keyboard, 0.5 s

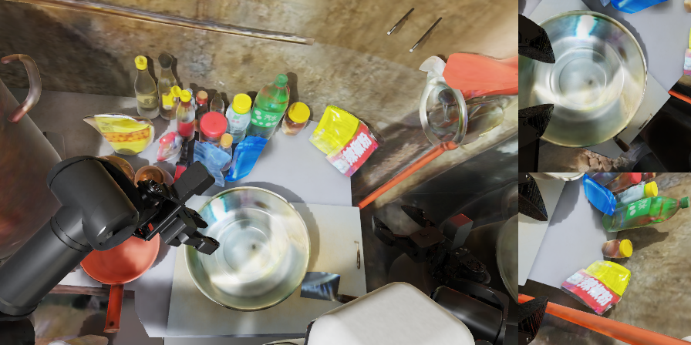R 503 806 248, -29 58 76, 94 1 35, 92. L 37 794 160, 57 82 0, 49 -35 -80, 53. Camera 1046, 17 91 37, 98 -19 0

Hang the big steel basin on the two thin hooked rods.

L> d33 s1 k4 q2 j5 x1
